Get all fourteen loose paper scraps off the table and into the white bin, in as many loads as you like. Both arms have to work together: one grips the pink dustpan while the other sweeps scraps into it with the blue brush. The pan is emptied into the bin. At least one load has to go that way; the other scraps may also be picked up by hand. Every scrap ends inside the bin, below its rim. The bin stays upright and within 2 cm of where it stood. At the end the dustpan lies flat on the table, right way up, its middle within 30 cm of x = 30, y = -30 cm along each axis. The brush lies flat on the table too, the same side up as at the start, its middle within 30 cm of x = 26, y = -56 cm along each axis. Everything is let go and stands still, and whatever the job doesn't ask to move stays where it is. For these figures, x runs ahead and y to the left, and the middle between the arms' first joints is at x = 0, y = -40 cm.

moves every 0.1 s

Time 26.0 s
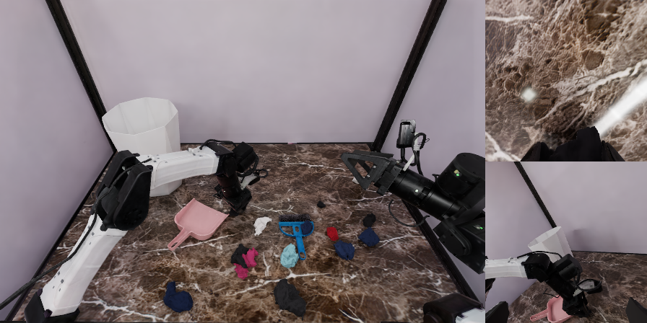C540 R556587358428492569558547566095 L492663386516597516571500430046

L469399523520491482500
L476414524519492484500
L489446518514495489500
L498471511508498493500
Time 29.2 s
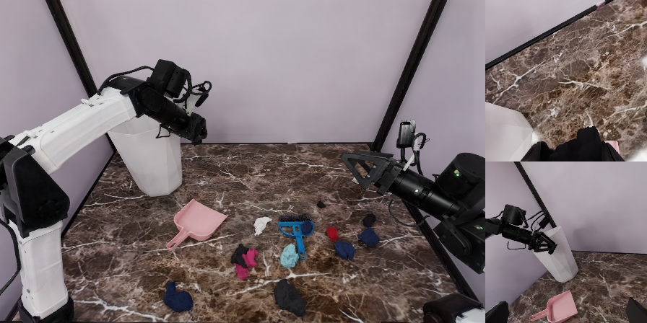C540 R556587358428492569558547566095 L467605405532577555585501448046

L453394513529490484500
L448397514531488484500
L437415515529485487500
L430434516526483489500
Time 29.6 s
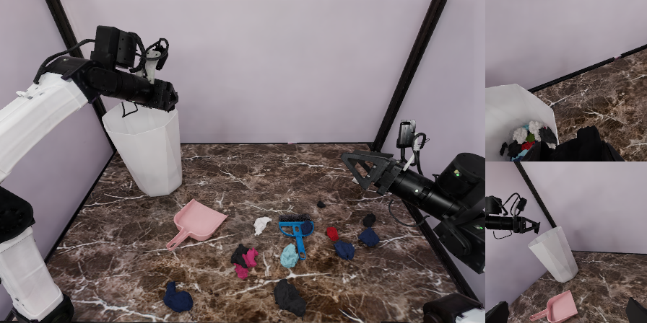C540 R556587358428492569558547566095 L447577410531554578593502462046

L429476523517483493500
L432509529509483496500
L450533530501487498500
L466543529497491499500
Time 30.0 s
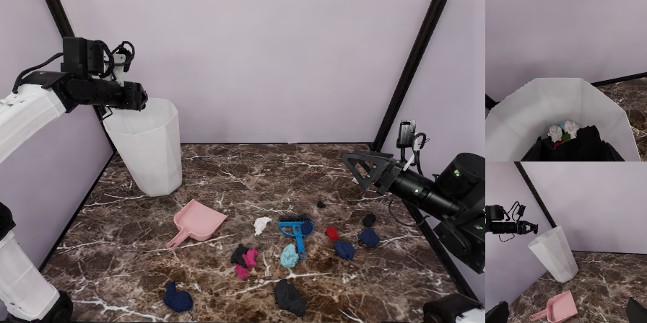C540 R556587358428492569558547566095 L426581416517550585598501479046

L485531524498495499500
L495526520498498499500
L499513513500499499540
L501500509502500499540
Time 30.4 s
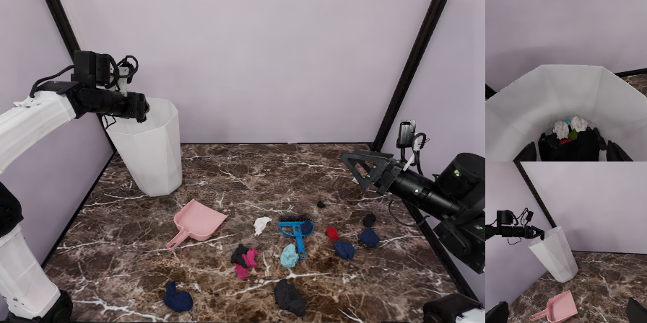C540 R556587358428492569558547566095 L422592421513556582599501483070

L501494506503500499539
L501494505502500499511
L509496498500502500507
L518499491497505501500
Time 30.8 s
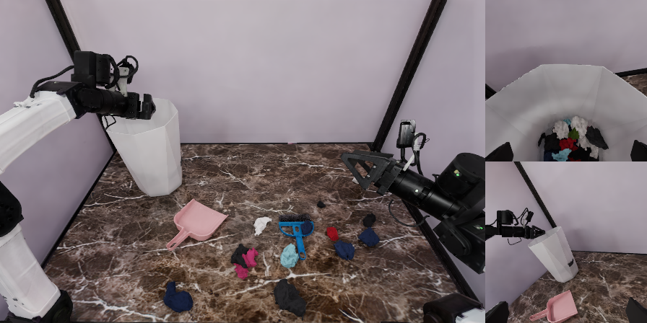C540 R556587358428492569558547566095 L422592421513556582599501483094

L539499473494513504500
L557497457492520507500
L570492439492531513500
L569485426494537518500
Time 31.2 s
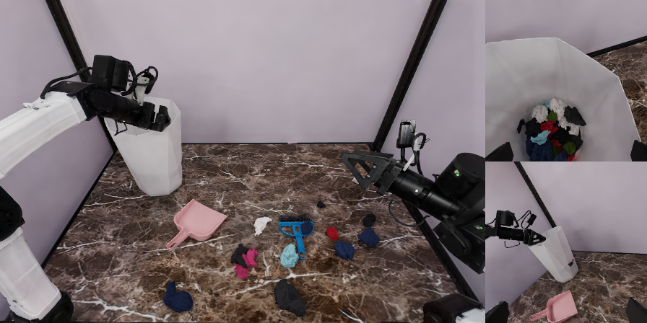C540 R556587358428492569558547566095 L436597410522566572594506466094

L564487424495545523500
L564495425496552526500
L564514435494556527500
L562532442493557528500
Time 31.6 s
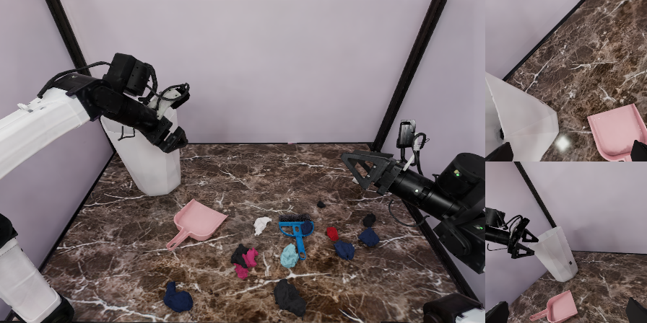C540 R556587358428492569558547566095 L456597390535576555565522427094

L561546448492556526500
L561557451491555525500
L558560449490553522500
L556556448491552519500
